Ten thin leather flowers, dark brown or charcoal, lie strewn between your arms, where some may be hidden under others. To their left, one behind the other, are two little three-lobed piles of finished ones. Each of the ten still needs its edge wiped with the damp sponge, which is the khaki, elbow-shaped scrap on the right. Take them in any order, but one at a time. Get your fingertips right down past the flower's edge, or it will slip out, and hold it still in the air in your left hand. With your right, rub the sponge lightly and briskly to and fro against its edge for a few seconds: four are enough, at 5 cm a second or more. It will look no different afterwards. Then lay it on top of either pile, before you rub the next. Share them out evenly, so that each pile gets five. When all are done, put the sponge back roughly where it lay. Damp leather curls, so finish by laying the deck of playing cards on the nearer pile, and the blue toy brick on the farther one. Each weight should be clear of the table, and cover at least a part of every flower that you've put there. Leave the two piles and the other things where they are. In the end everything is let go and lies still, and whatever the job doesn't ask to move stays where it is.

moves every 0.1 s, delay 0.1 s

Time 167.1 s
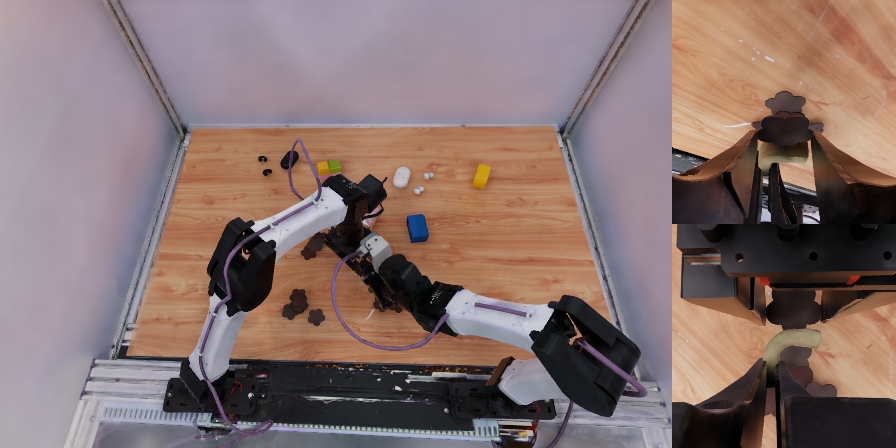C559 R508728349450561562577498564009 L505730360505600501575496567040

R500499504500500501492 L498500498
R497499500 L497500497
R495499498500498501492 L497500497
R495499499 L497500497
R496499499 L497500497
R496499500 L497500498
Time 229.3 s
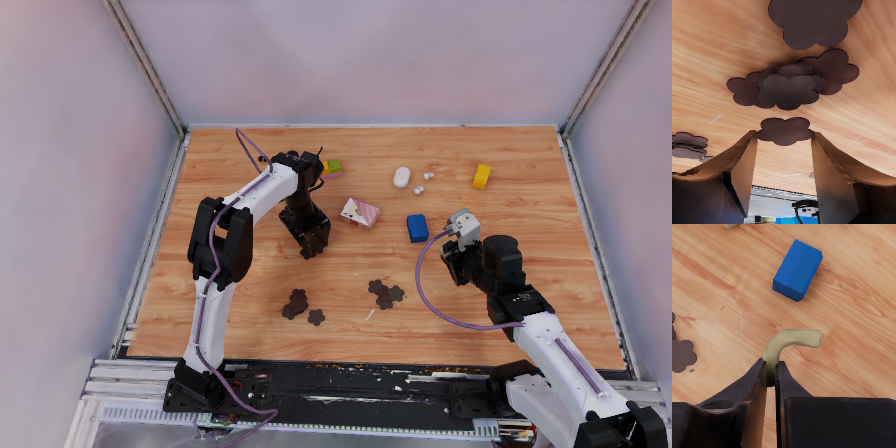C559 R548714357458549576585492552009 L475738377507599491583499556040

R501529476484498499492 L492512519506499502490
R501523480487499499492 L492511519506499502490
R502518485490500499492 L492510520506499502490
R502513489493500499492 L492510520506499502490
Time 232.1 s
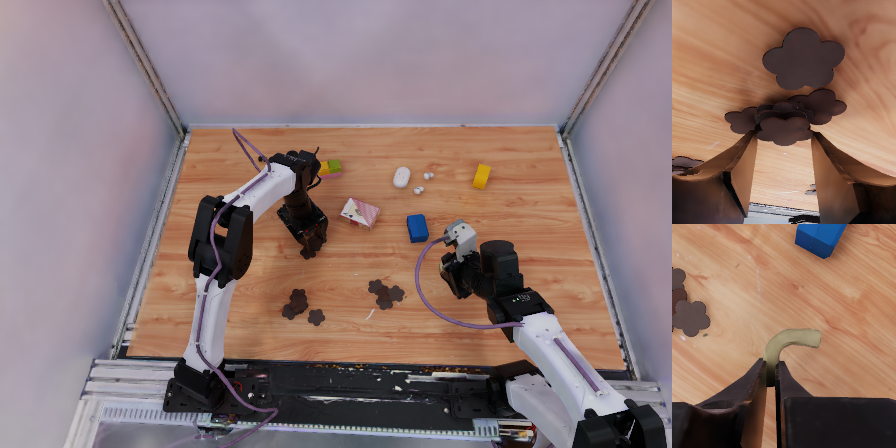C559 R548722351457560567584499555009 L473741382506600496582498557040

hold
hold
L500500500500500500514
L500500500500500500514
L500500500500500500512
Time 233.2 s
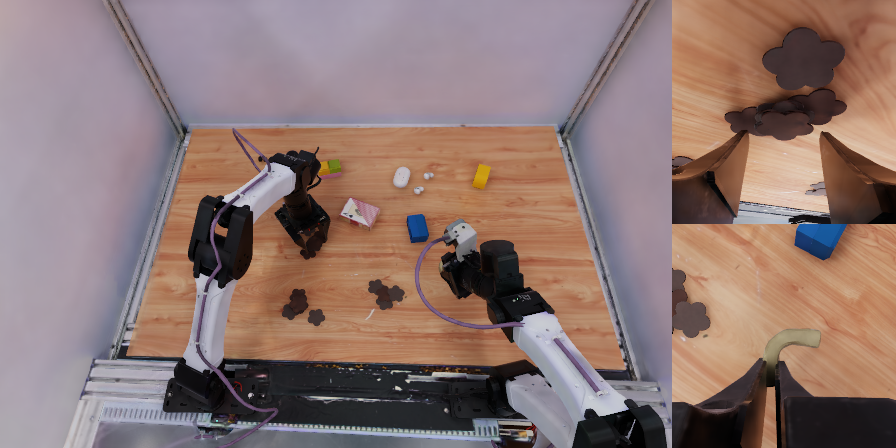C559 R549722351457559568584499555009 L473741382506600495582498557052

R517500500 L514471491
R508502496 L524472483501500501500
R498505493497496500492 L531475476
R495506492497496501492 L538477471501500502500
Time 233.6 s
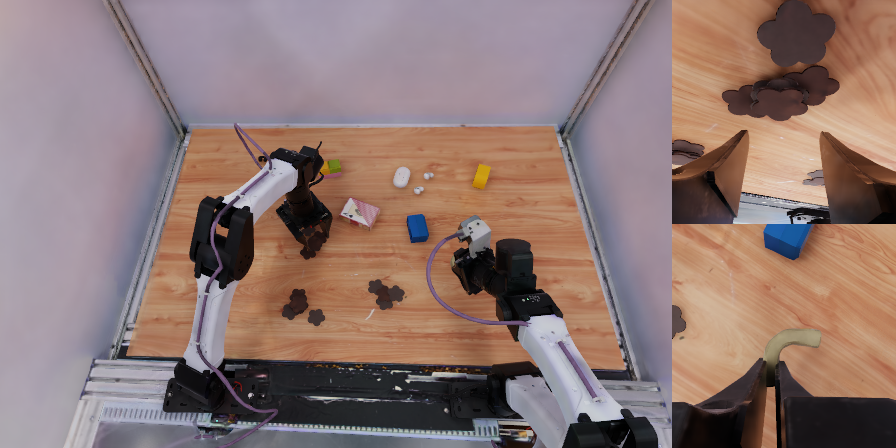C559 R555720353460557572586497551009 L476737380505600494583499556052

R496507493496497501492 L540476473503499502500
R497507493496497500492 L539476476504498501500
R498507493496498500492 L539477477504497501500
R499506495497499500492 L539479476504497500500
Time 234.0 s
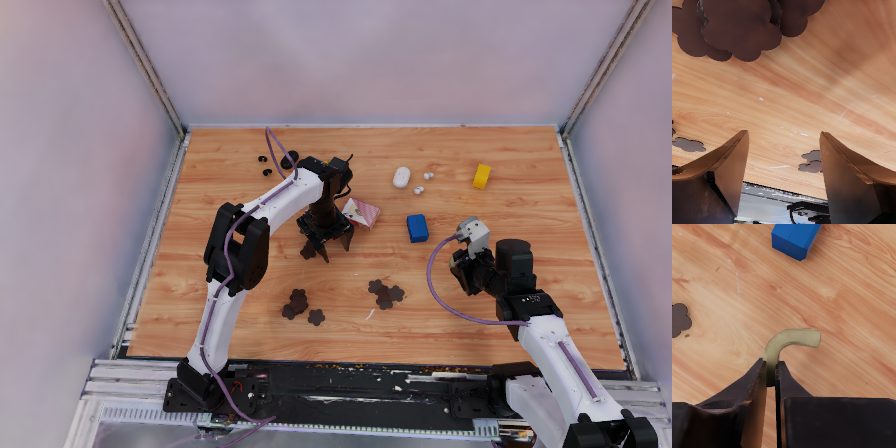C559 R554720352457557570585498553009 L490736370501600492585503553052

R500505497 L539481476504497500500
R500503498 L539484475503497501500
R500503499 L540486474503497501500
R500503499 L539490475502497502500
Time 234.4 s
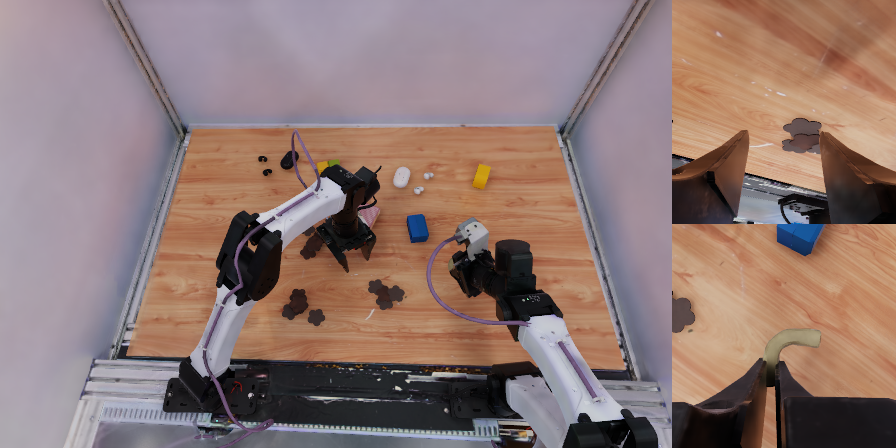C559 R553721351457558569584499554009 L501732363501600495585502553052

R500502499 L537499473501497503500
R500502499 L535504472499497505500
R500503499 L532505473499497505500
R500502499 L523502480499497504500
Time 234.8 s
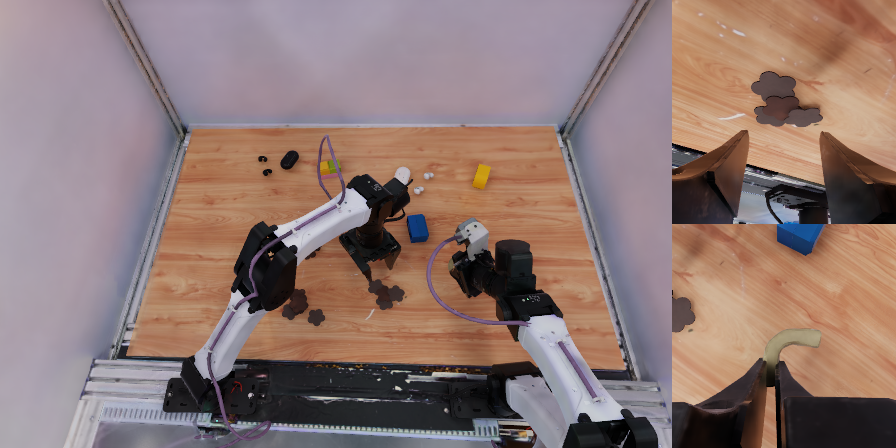C559 R553721351457558569584499554009 L514731355500600497585502552052

R500502499 L517504483500497504500
R500502499 L512506486500497504500
R500502499 L512508488500497503500
R500502499 L512508488500498503500
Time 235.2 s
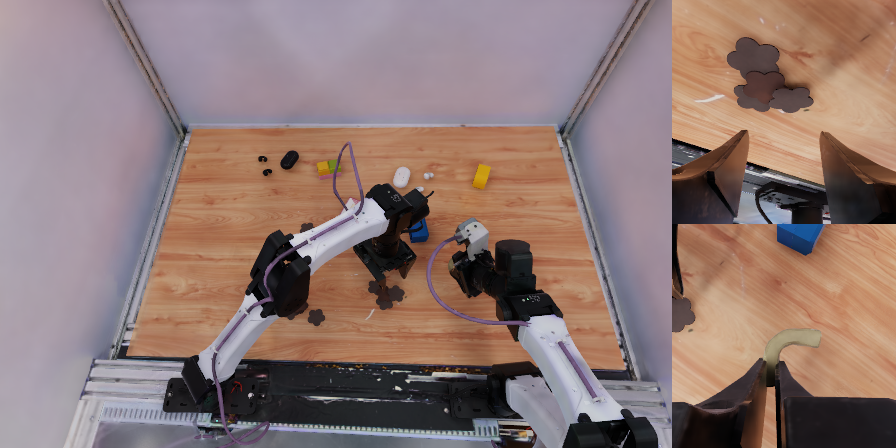C559 R553721351457558569584499554009 L521733350497600497585504553052

R500502500 L509506490500499503500
L505506494
L501507497
L498509498
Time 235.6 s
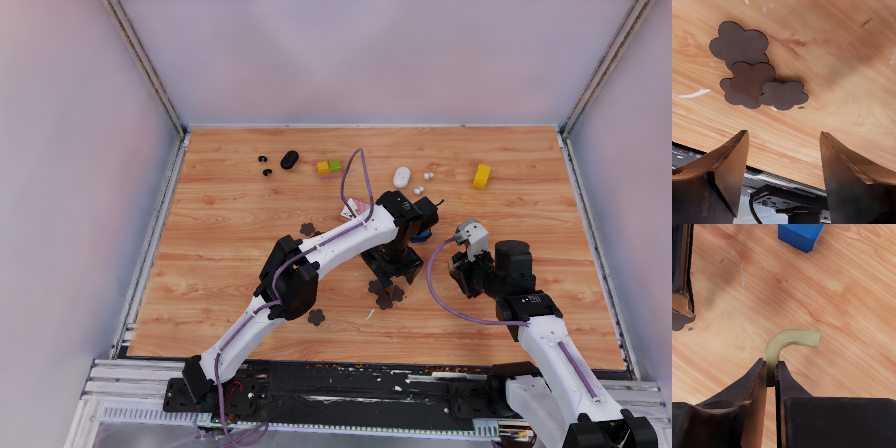C559 R553721351457559569584499554009 L523734348496600497585505553052

L498511498
L498514498
L500512498
L501509499
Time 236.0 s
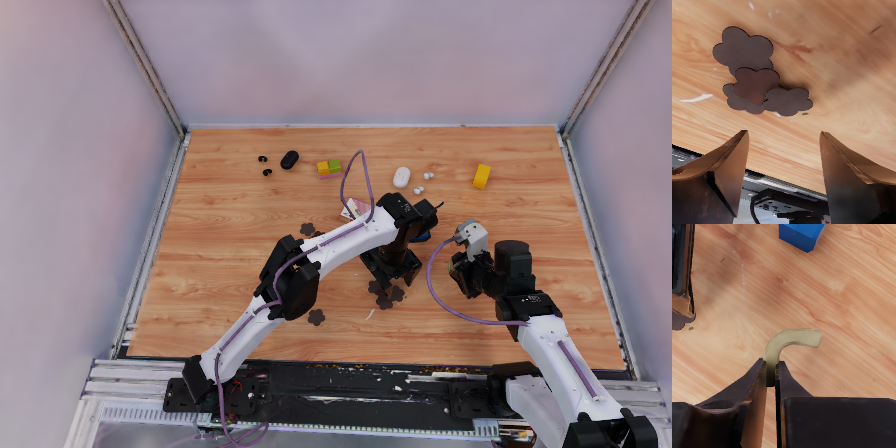C559 R553721351457559568584499554009 L523736348495600496584507553052

L502506500
L501505499
L501504499
L500503499
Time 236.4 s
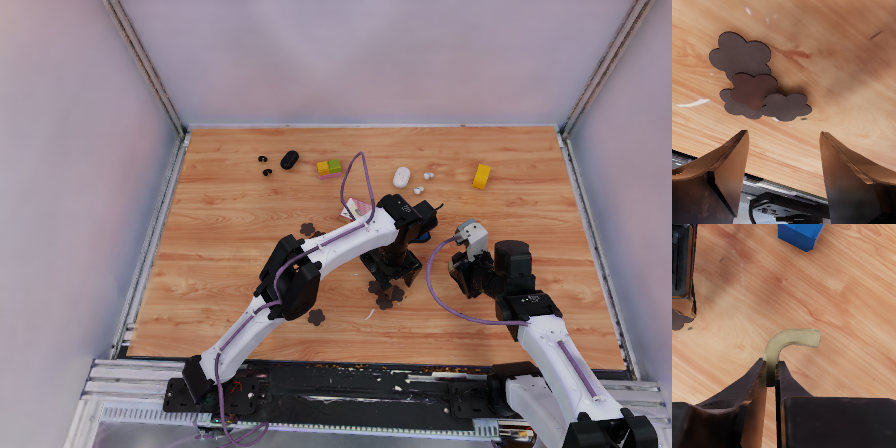C559 R553721351457559569584499554009 L522738348494600496584507554052

L501500499
hold
hold
L501497500
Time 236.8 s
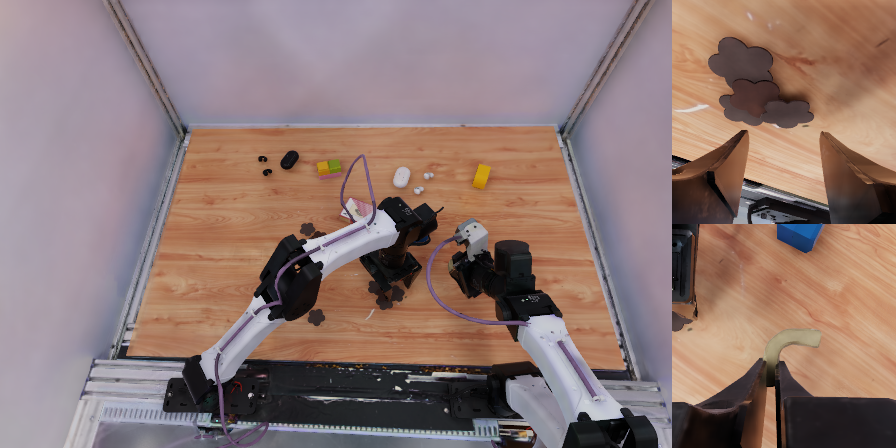C559 R553721351457559569585499553009 L523739347494600496584507554052

L501496501
L500496501
L500496501
L500496501
L500496501
L500497501
L500497501
L500497500
L500497501
L500497500
L501497500
L501497500
L500497500
L500497500
L500497500
L500497500
L500498500
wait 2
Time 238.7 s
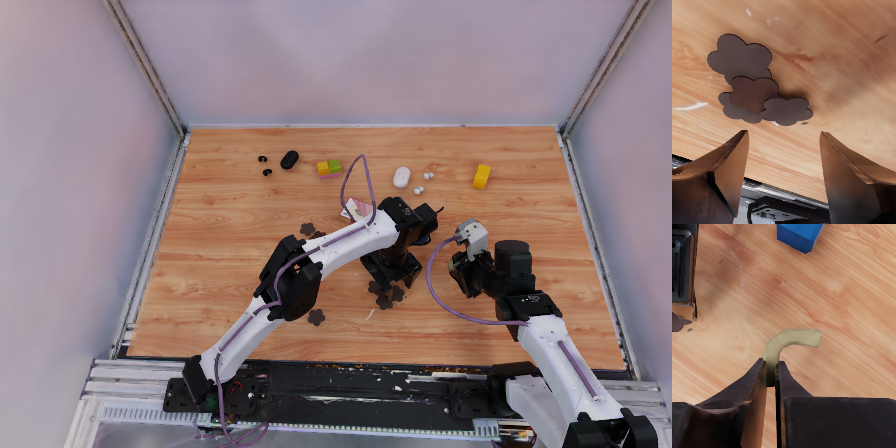C559 R553721351457558569585499553009 L523739347495600497584506554052

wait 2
L499504500500499499500
L499507499
L499509499
L502510501
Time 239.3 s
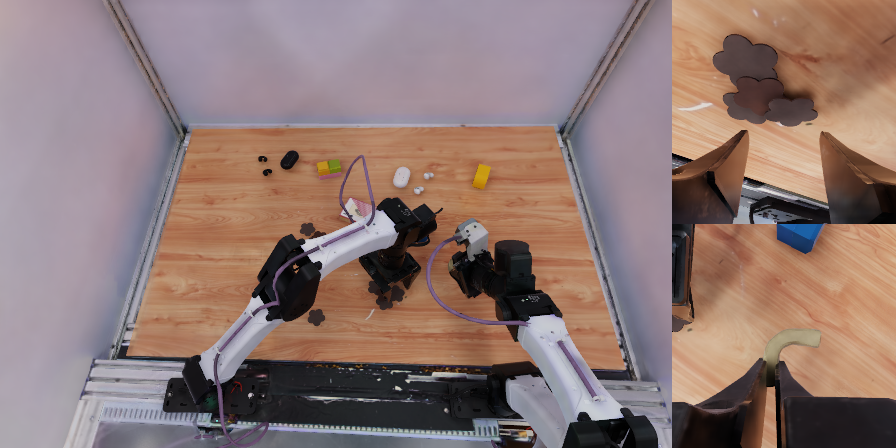C559 R553721351457558569585499553009 L522739347494600496584507554052

L503511502
L503511502
L503510502
L502509502
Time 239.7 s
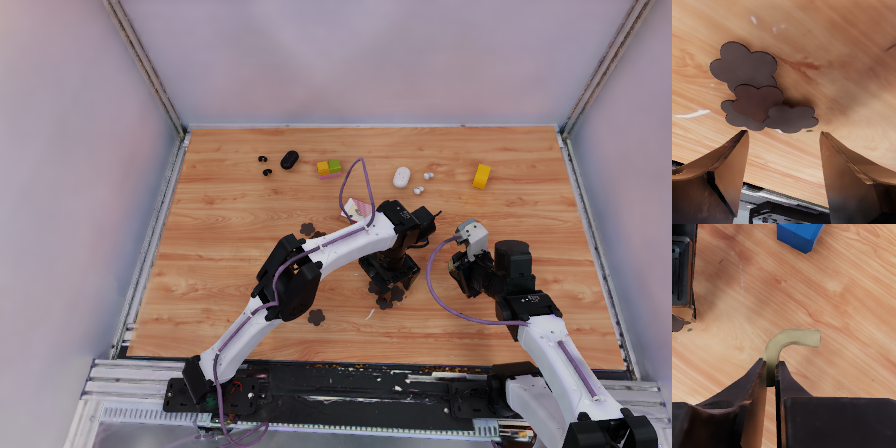C559 R553721351457558569585499553009 L522741347495600497584506554052

L502510501
L501510500
L501509500
L501509500
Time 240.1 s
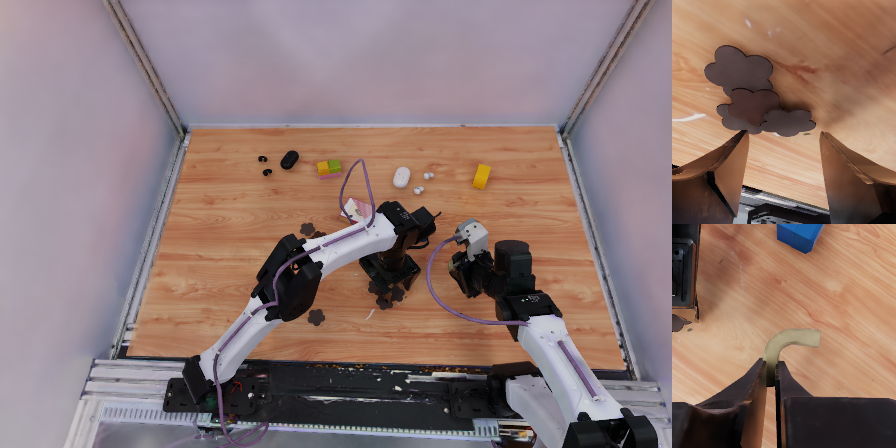C559 R553721351457558569585499553009 L522741347495600497584505554052

L501508500
L501508500
L501507500
L500507500
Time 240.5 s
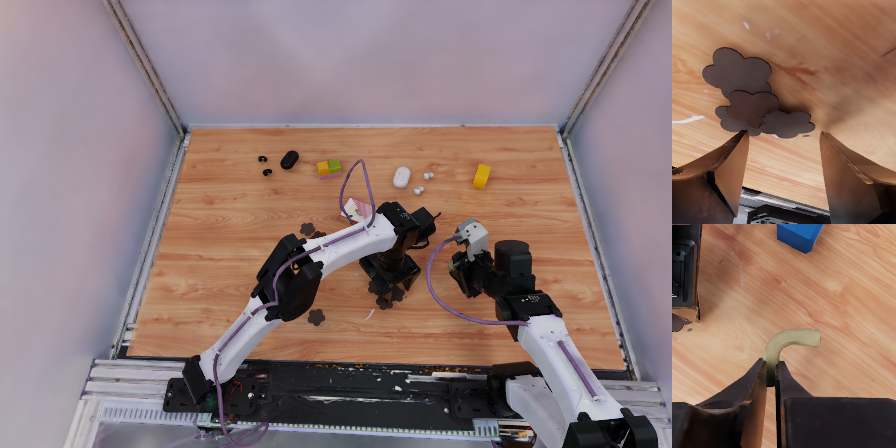C559 R553721351457558569585499553009 L522742347496600497584505554052

L500507500
L500506500
L501503500
L500503500
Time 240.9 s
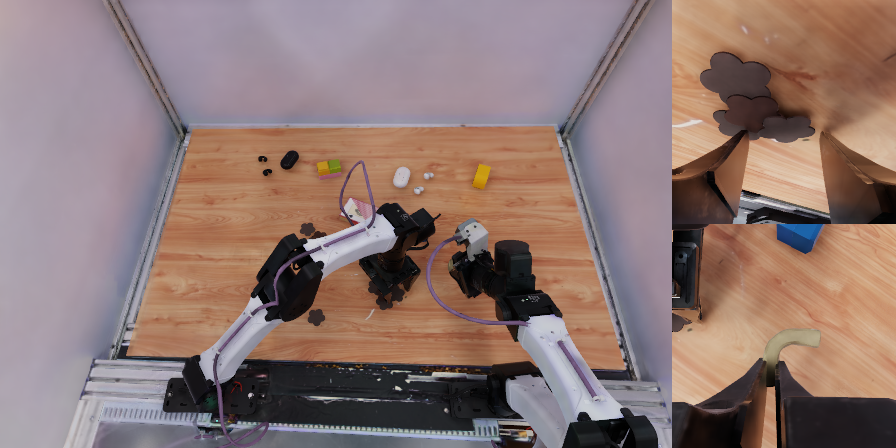C559 R553721351457558569585499553009 L523743347496600498584505554052

L499503500
L499503500
L499503500
L499503499
L499503499
L499502499
L499503499
L499502499
L499502499
L499502499
L499502499
L499502500
L499502500
L499502499
L499502499
L499502499
L499502500
L499503499
L500503499
L500502499
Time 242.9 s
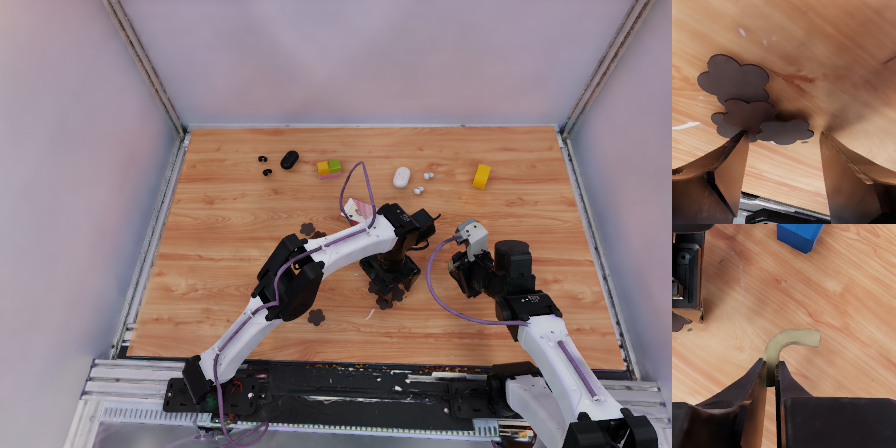C559 R553721351457558569585499553009 L523743347496600497584505554052

hold
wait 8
L500502500500500500475
L500502500500500500475
L500501501501500500481
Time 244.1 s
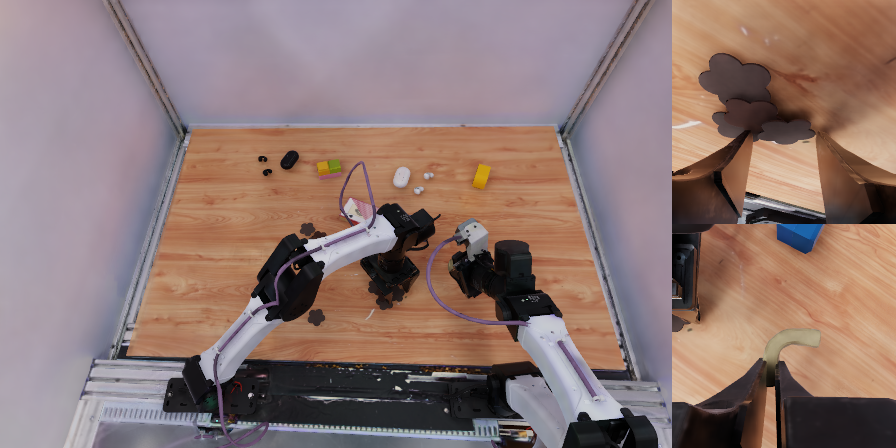C559 R553721351457558569585499553009 L522743347495600496584506554040

L501501502501500500489
L500501502501500500489
L500501502501500500489
L501489502
L501477502
R488502497500498500492 L501468503
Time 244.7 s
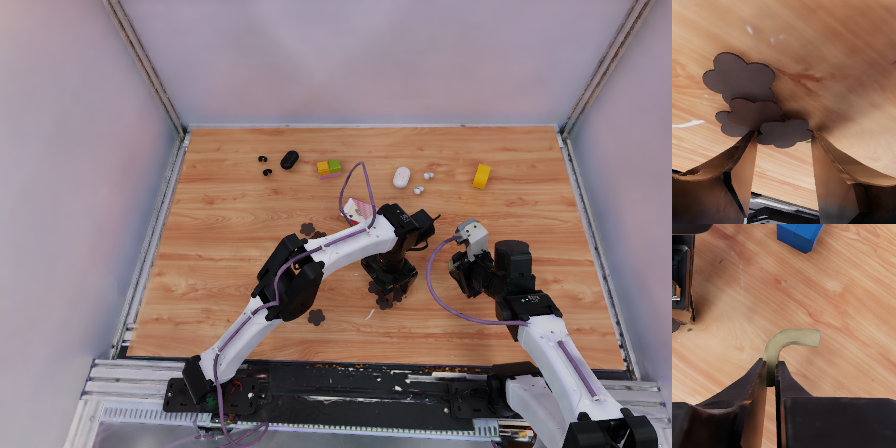C559 R553721351457558569585499553009 L522743347495600496584506554040

R475504495500496500492 L500458504502499498490
R462506493500495500492 L490460510502497497490
R459506494500498500492 L479465515502495497490
R461505497501501500492 L473464520503493495490
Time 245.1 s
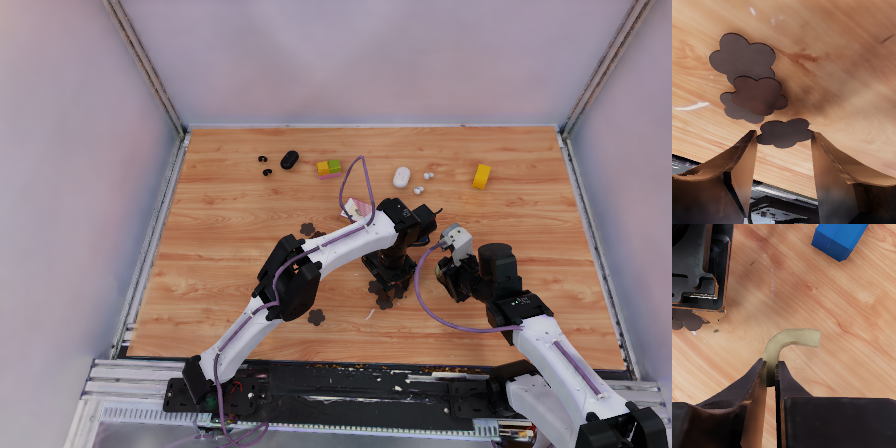C559 R544723348451560564579499561009 L522739347494600495583507555040

R463504500501503501492 L469462528505491493490
R463503502502504501492 L472461533507492489490
R462503503502504502492 L475464533508493488490
R473499506503505502492 L485470526507496489490
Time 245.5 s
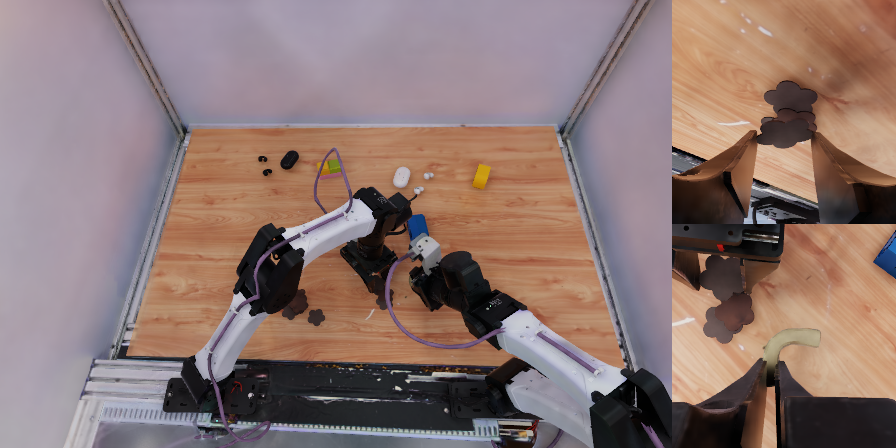C559 R530727344448562559575500566009 L510736352494600494577509563040

R471495509504505503492 L489473523507496490490
R470491511506505504492 L492474521507497490490
R464490510506503504492 L491475519507497490490
R464486512506502505492 L491472520507497490490
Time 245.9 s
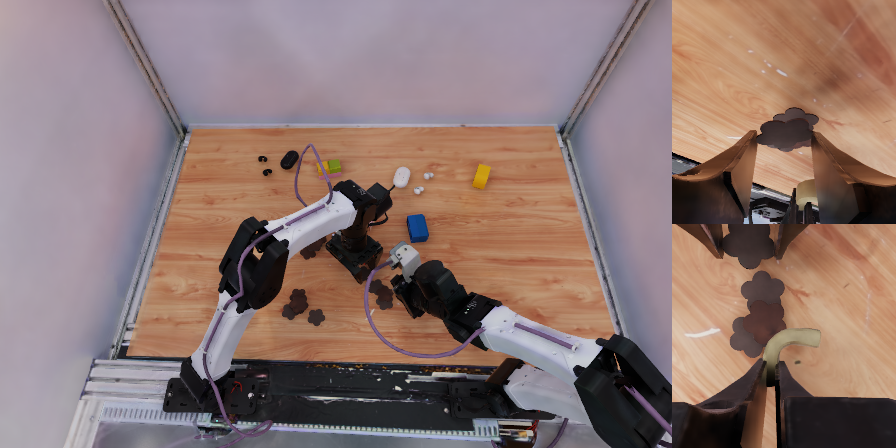C559 R520732341449565556573499568009 L502736358498600494573506568040

R474481516506504506492 L496471518508498491490
R477480519506504506492 L502472514507500492490
R480481519506503505492 L505474509506501493490
R480484519505502504492 L505475507506501493490
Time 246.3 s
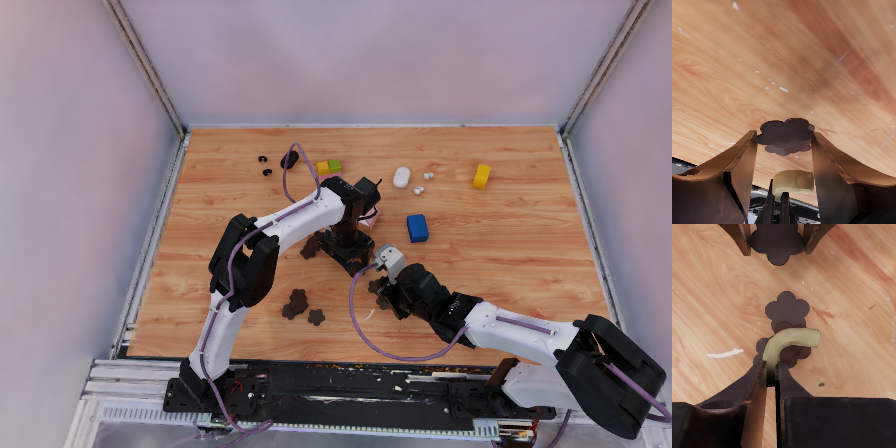C559 R515731342448563557573499568009 L500735360500600496571502570040

R481484517505501504492 L505475507506501494490
R483484516505501504492 L505475507506501494490
R483484515505501504492 L505475508505501494490
R483484515505501504492 L504481506504501496490
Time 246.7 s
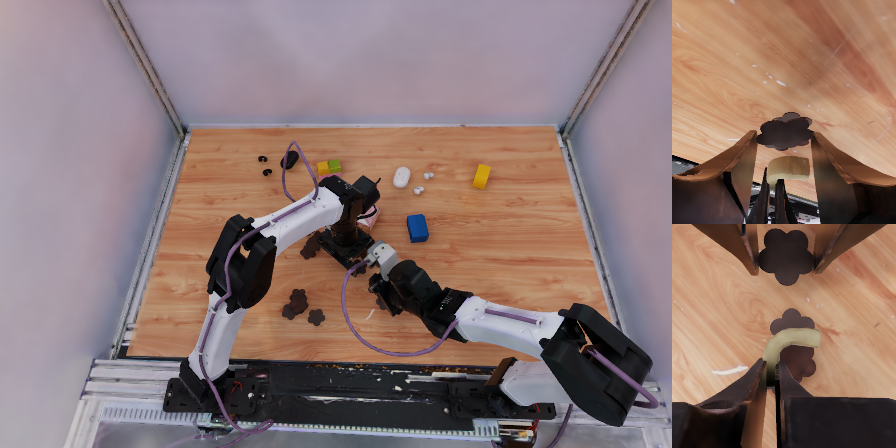C559 R511732344447563557573499568009 L501732361503600498571499570040

R483485515504501504492 L503490505502501498490
R485485514504501504492 L502497504
R488485513504501504492 L501500502
R490484511504501504492 L499503500
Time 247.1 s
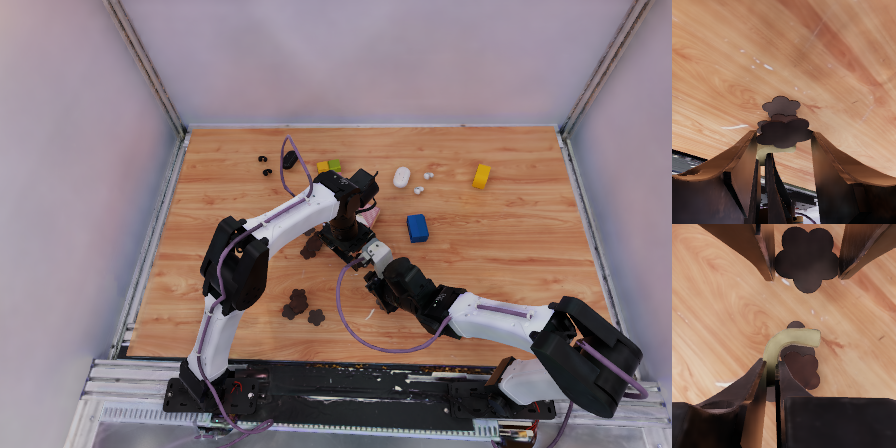C559 R509732346447563557572499569009 L502728362507600502572494569040

R491484510504501504492 L498504499
R492485510504501504492 L498505498
R492485510504501504492 L498505498
R493487509504501503492 L498505499
